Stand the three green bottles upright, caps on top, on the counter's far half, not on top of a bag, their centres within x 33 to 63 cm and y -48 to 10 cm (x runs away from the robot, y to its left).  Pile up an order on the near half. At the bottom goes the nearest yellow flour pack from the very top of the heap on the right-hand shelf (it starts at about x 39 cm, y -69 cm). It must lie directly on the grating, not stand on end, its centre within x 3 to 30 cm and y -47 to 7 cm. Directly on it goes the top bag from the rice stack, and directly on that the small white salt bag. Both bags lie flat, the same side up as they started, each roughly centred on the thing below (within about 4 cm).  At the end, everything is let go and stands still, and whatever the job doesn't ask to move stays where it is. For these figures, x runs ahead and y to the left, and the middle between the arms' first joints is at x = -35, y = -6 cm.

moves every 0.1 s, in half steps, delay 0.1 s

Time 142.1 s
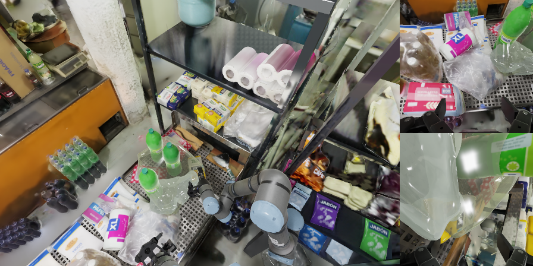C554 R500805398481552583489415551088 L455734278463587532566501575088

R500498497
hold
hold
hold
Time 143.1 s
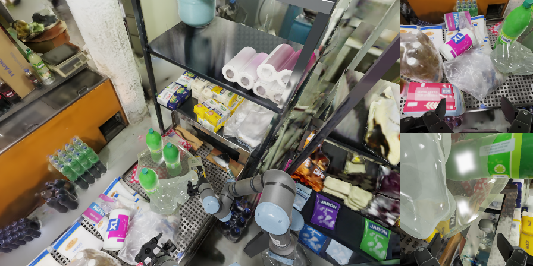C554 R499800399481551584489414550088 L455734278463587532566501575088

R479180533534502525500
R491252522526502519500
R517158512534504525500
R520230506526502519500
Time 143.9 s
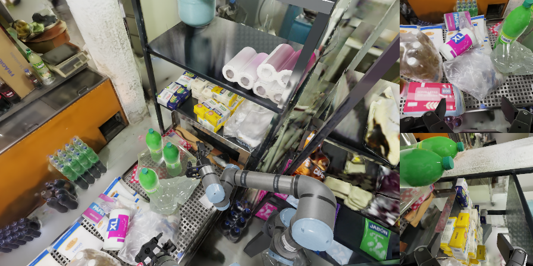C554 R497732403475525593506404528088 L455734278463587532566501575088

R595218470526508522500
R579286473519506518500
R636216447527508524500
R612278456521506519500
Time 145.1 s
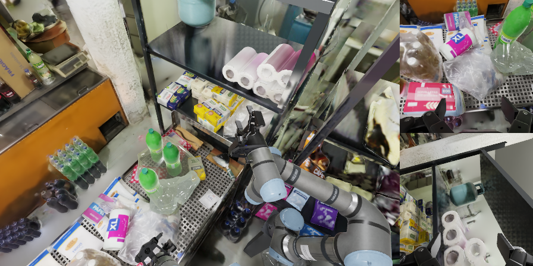C554 R540648387481493598532405499088 L455734278463587532566501575088

R699338411518508519500
R657378431512508516500
R674378423512508516500
R648402433511508515500
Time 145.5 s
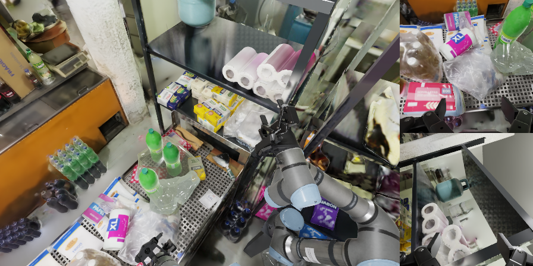C554 R562629377485485598539408492088 L455734278463587532566501575088

R609430450507506510500
R572456469505504506500
R540476482
R520486492
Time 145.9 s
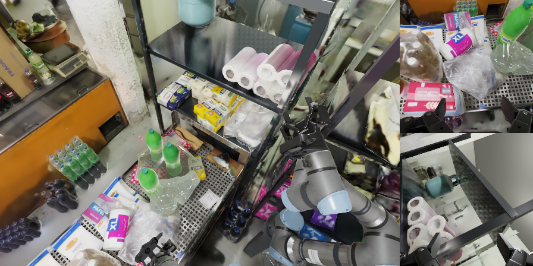C554 R576620370488481598543410488088 L455734278463587532566501575088

R510492496
R506494497
R503496500
hold
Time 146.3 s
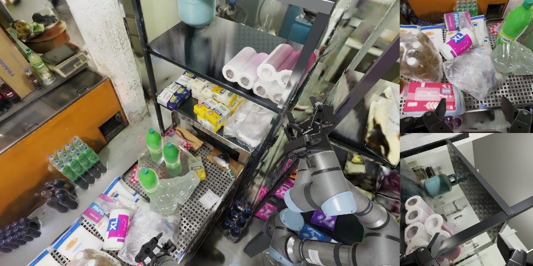C554 R578618370489481597543411487088 L455734278463587532566501575088

hold
hold
hold
hold
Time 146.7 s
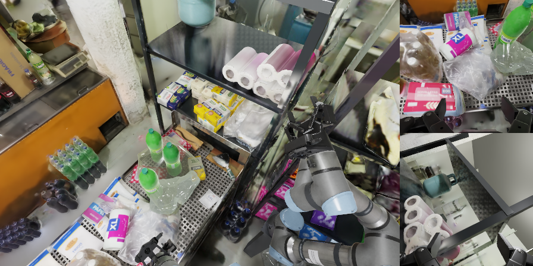C554 R578618370489480597543411487088 L455734278463587532566501575088

L500500506
L495504521501496499500
L490508548504494499500
L484512580507488499500
L482518615511484498500
L483526649516480496500
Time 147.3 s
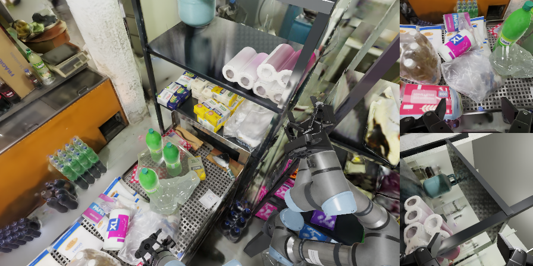C554 R578618370489480597543411487088 L454734283462587532564500576088

L490536681517476495500
L501546709521472494500
L517558733523470492500
L536568753527468491500
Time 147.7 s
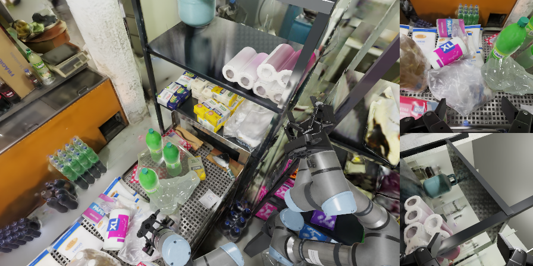C554 R578618370489480597543411487088 L452738303461585535557493582088

L535556697521476494500
L553564704526474492500
L574572712527474491500
L599586733532470487500
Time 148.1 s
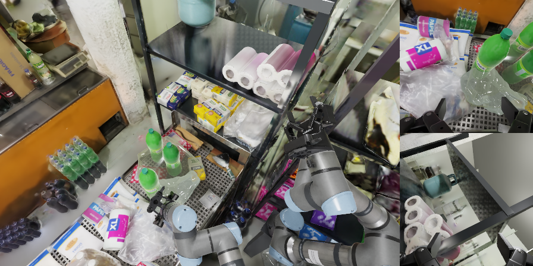C554 R578618370489480597543411487088 L457745330459583539546483587088

L585572686526476490500
L605580689527474488500
L625588687529474487500
L648600695533474486500
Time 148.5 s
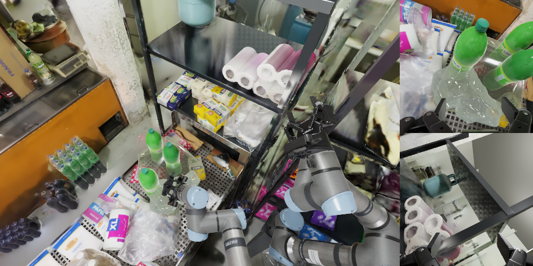C554 R578618370489480597543411487088 L467755355458580543535470589088

L623580650527480488500
L636584647529480487500
L645588636529480484500
L658596632530478483500
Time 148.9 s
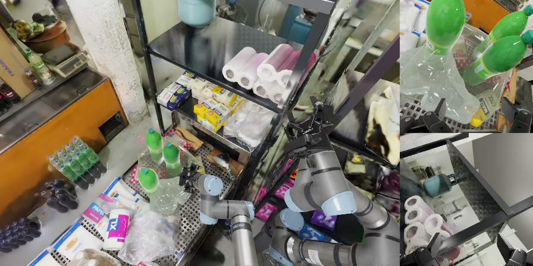C554 R578618370489480597543411487088 L483765375458576549525458587088

L664598621529480481500
L657592605529480481500
L643582586525484483500
L618568565520486487500
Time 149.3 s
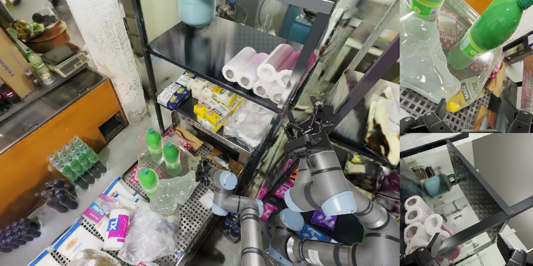C554 R578618370489480597543411487088 L502776390459573555514446583088

L587550544515490489500
L556532528510494493500
L533518515506496497500
L517510509
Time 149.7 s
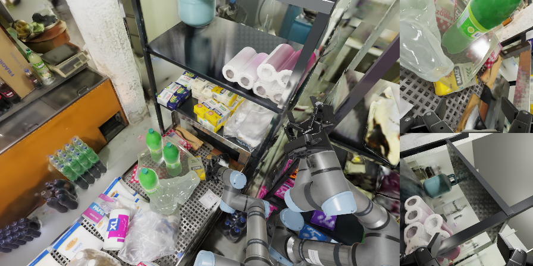C554 R578618370489480597543411487088 L514783397460571558508440579088

L508506503
L504504502
hold
hold
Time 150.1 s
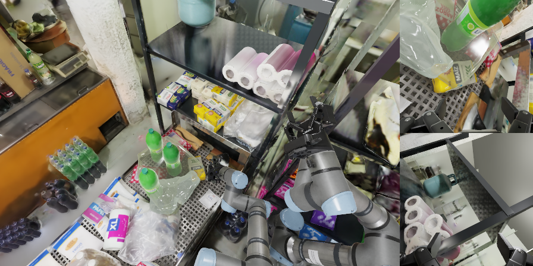C554 R578618370489480597543411487088 L515784398460571558507439579088

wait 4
L495500507501498499500
L488500531504490499500
L475500564509478497500
L459502606517464498500
L442510641524450497500
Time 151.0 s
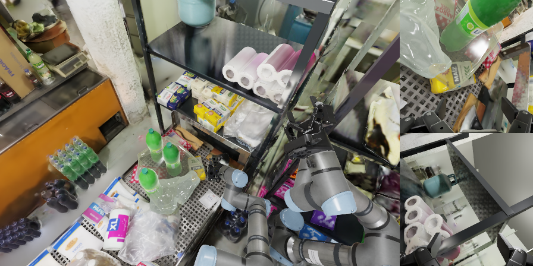C554 R578618370489480597543411487088 L514784401458570558504437578088

L427522668530438497500
L411538686538430497500
L398554693543424499500
L388570691550422500500
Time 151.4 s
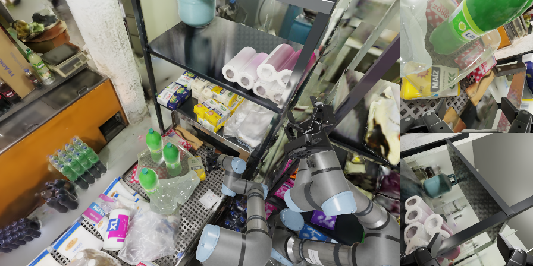C554 R578618370489480597543411487088 L506786420445564554485429569088

L381582678551422502500
L381592660552426503500
L385596634551434505500
L395592608546442506500
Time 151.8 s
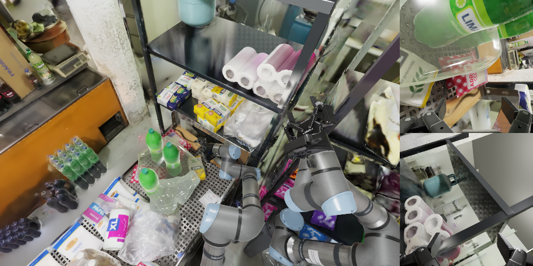C554 R578618370489480597543411487088 L493796442429553546467417545088

L411582580541454506500
L433562554531466504500
L456542532520478504500
L472524517513488502500
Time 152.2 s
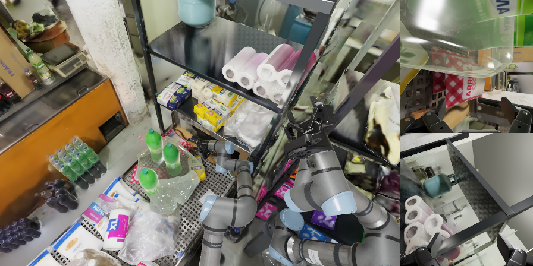C554 R578618370489480597543411487088 L482806453419544538462410522088

L486512508506494500500
L493506504
L494502503
hold
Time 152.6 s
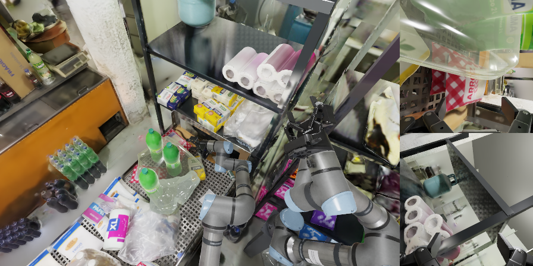C554 R578618370489480597543411487088 L480808454417542537461409517088

hold
hold
hold
hold
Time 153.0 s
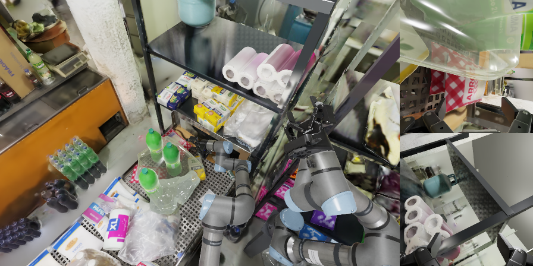C554 R578618370489480597543411487088 L480808455417543537461409517088

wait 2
L500506500
L499512501
L496524504
L493532507
L491538511
L491534511
L488534511
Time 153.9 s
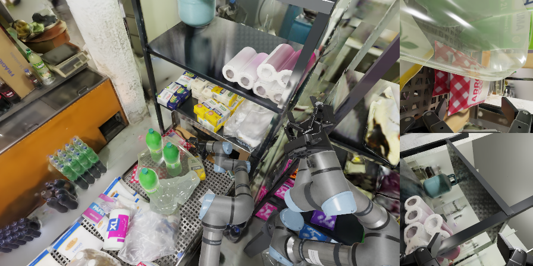C554 R578618370489480597543411487088 L479812455417543537461410517088

L485532511
L483530511
L483530511
L486522508
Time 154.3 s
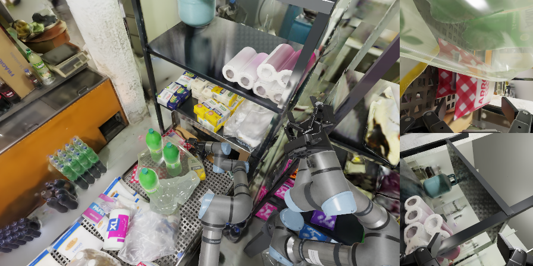C554 R578618370489480597543411487088 L477816457417543537461410517088

L484518509
L484514509
L483512508
L483510508
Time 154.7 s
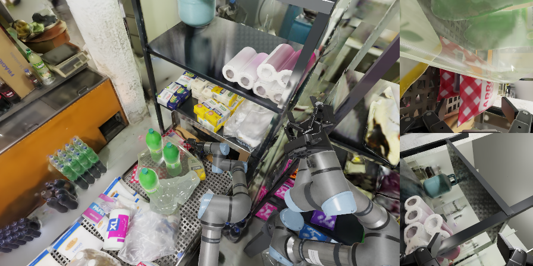C554 R578618370489480597543411487088 L476818458417543537461410517088

L483508508
L483508508
L487506507
L487506507
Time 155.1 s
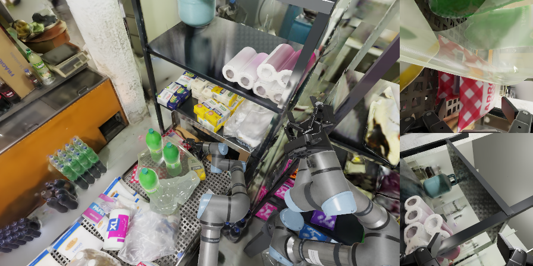C554 R578618370489480597543411487088 L473819459417543537461410517088

L488506505
L488506505
L490506504
L490504504
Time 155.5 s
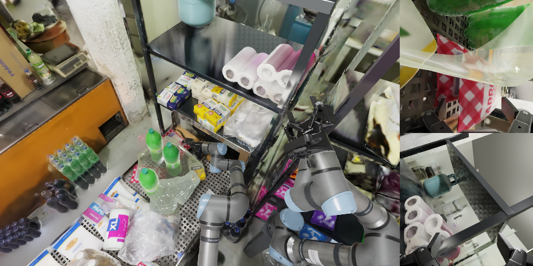C554 R578618370489480597543411487088 L472820459417543537461410517088

L493504504
L493504504
L493504504
L493504504
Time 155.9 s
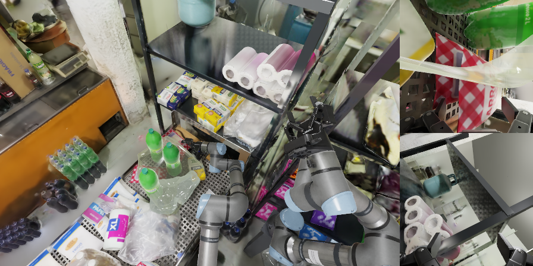C554 R578618370489480597543411487088 L471820460417543537461410517088

L493502504
L493502504
L493502504
L493504504
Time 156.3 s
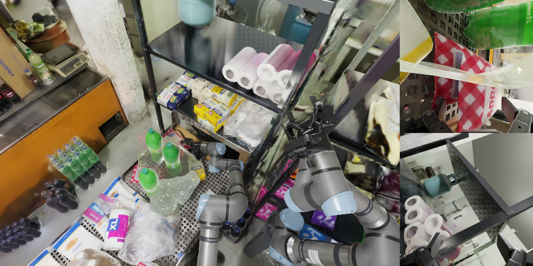C554 R578618370489480597543411487088 L470821460417543537461410517088

L494504503
L493504501
L494502503
L496502501
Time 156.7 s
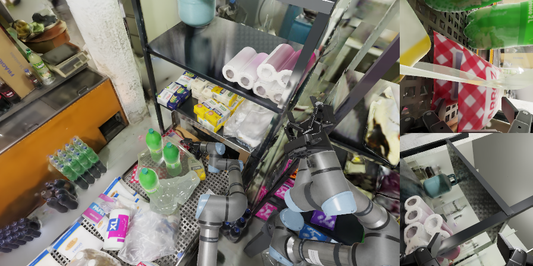C554 R578618370489480597543411487088 L469821461417543537461410517088

hold
hold
hold
L501492499500500503495
L504484499501500504495
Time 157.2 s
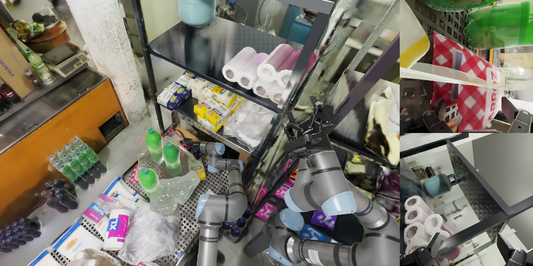C554 R578618370489480597543411487088 L469822461417543537461410517088

L509470497501500507486
L511458498503500509486
L513448499504500510478
L510440499504500510481
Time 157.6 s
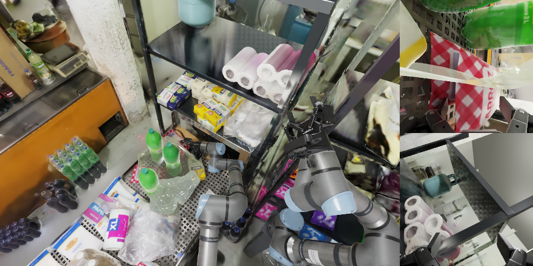C554 R578618370489480597543411487088 L469820460416541537463409517081

L506440503505500509476
L504444504505500509481
L500452506505500509483
L498458507504500507488
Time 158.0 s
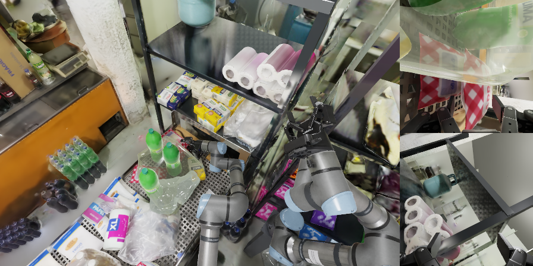C554 R578618370489480597543411487088 L470814461415537537467407516062

L500468506504500504492
L500480503
L500482503501500501460
L500478500501500501460
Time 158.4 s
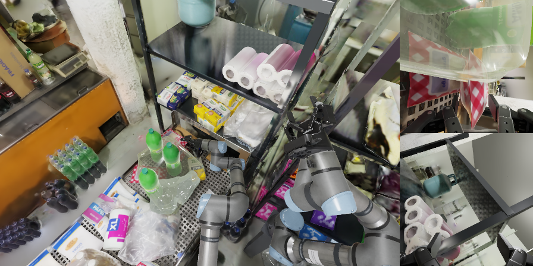C554 R578618370489480597543411487088 L470810461414535538468406515052

L500480500501500501460
L500482500501500501460
L500482500501500501460
L500486500501500501468
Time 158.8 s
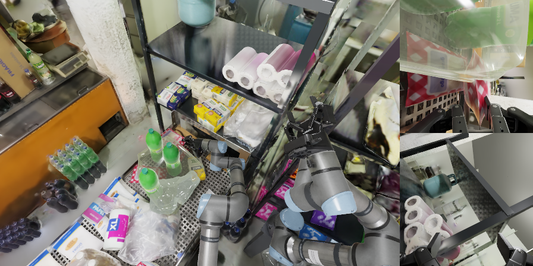C554 R578618370489480597543411487088 L470810461414535538469406515031

L500486500501500501470
L500486500501498501470
L500488500503498500471
L501490501
